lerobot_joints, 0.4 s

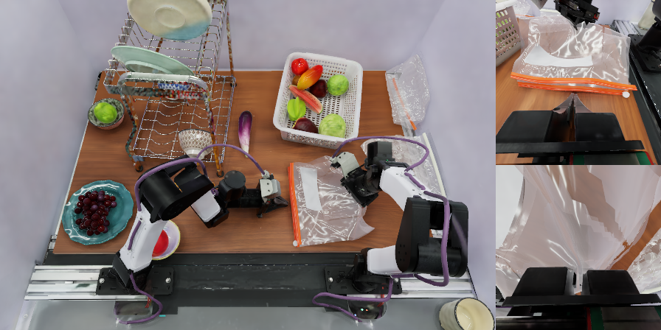R joints -6 80 38 -35 -11 -45, 229 -321 20, 25 17 -95, 64 -77 3, 0. L joints -50 124 40 70 33 7, 223 -106 22, 10 -98 -19, -99 -10 1, 0. Camera -171 13 954, 49 -1 -87, 0 -100 1
{"right_j1.pos": -6.1, "right_j2.pos": 79.6, "right_j3.pos": 37.7, "right_j4.pos": -34.6, "right_j5.pos": -11.3, "right_j6.pos": -44.6, "right_grip.pos": 0, "left_j1.pos": -50.2, "left_j2.pos": 123.6, "left_j3.pos": 39.8, "left_j4.pos": 70.4, "left_j5.pos": 33.4, "left_j6.pos": 7.2, "left_grip.pos": 0}

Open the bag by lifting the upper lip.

{"right_j1.pos": -6.1, "right_j2.pos": 80.6, "right_j3.pos": 36.9, "right_j4.pos": -34.0, "right_j5.pos": -12.7, "right_j6.pos": -45.0, "right_grip.pos": 0, "left_j1.pos": -53.3, "left_j2.pos": 122.6, "left_j3.pos": 46.3, "left_j4.pos": 64.8, "left_j5.pos": 30.7, "left_j6.pos": 6.1, "left_grip.pos": 0}
